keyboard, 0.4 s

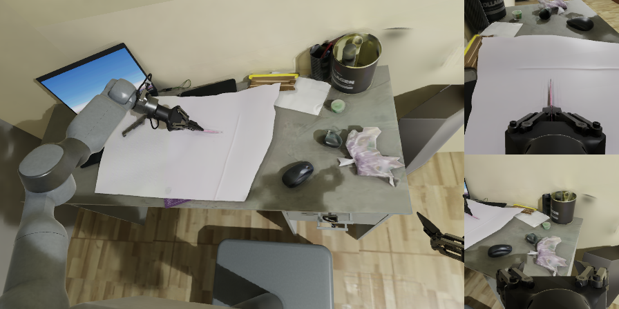R 248 616 120, -26 58 77, 95 1 32, 89. L -332 830 474, 73 67 -17, -24 1 -97, 3. Camera 850, -24 89 39, 97 26 0

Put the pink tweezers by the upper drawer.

L> d9 r29 s2 q5 x3
